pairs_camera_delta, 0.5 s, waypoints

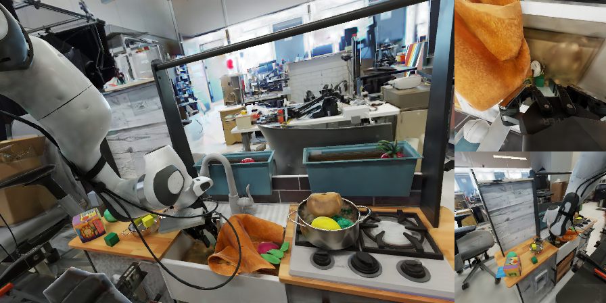R -45 287 700, 42 85 32, -89 33 30, 41. Camera 537, -20 -93 -31

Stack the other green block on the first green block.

position x=+12 y=+18 z=+16 rotation rx=+0.8 ry=-0.1 rz=+0.0 grip=+1
